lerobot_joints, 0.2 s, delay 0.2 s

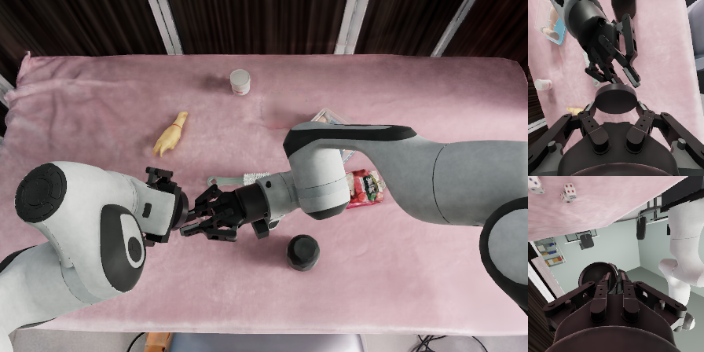R joints -30 58 45 -116 61 109 -3, 428 119 151, -34 93 14, -91 -36 21, 20. L joints 4 -5 -16 -154 -30 164 77, 459 162 156, 24 -17 -95, -92 26 -28, 79. Camera 224 -40 862, 39 1 -92, -3 -100 -2
{"right_j1.pos": -30.1, "right_j2.pos": 57.7, "right_j3.pos": 45.4, "right_j4.pos": -116.2, "right_j5.pos": 60.5, "right_j6.pos": 109.0, "right_j7.pos": -3.3, "right_grip.pos": 24, "left_j1.pos": 3.7, "left_j2.pos": -5.0, "left_j3.pos": -16.1, "left_j4.pos": -154.3, "left_j5.pos": -30.4, "left_j6.pos": 163.6, "left_j7.pos": 77.3, "left_grip.pos": 93}

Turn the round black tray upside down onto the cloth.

{"right_j1.pos": -37.9, "right_j2.pos": 43.8, "right_j3.pos": 45.4, "right_j4.pos": -123.5, "right_j5.pos": 58.3, "right_j6.pos": 107.7, "right_j7.pos": 0.8, "right_grip.pos": 87, "left_j1.pos": 4.7, "left_j2.pos": -7.5, "left_j3.pos": -15.7, "left_j4.pos": -154.5, "left_j5.pos": -27.7, "left_j6.pos": 161.0, "left_j7.pos": 76.0, "left_grip.pos": 46}
